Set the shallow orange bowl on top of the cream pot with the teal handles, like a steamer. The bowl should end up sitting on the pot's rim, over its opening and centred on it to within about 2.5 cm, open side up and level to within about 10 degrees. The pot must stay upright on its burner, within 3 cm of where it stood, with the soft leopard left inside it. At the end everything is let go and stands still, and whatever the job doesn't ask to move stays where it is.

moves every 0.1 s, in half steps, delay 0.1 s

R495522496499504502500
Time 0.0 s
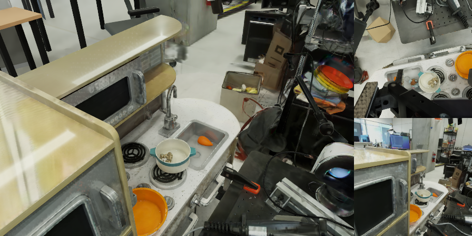C538 R526539382524597490428511432088e587469296

R487544494498508506500
R477588488497514509493
R466620482495522515493
R461648477492528516490
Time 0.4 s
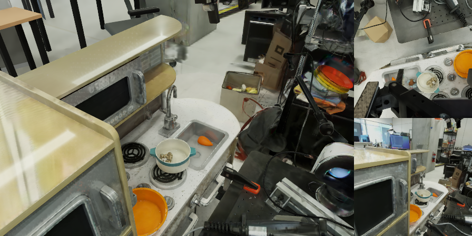C538 R524548381520597488425508434081e586469297

R460662474492530518500
R460666474491532520490
R460666474493532521495
R460664474493534521491
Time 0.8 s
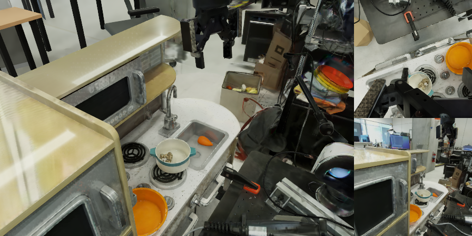C538 R517573377509598482417498444071e582469300

R460662474494534519500
R458662474492534518491
R458662475492534518495
R455662477492532518491
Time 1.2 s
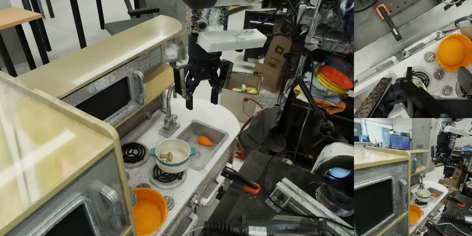C538 R512595374498597478411488457064e577471305

R453664476494530517495
R453664478494528517491
R453666478494526517495
R452668480494524517491
